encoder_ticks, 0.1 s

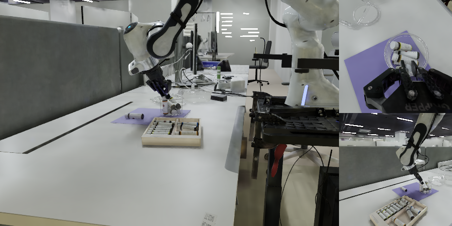R joints 29 43 -27 -104 -10 122 -49, 561 -60 86, -29 -49 -82, -86 51 0, 21. Camera 228 1377 306, 21 -96 -20, -98 -21 0
2378,2540,1741,869,1938,3439,1496,21

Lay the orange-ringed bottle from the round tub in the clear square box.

2387,2505,1730,868,1930,3401,1484,0
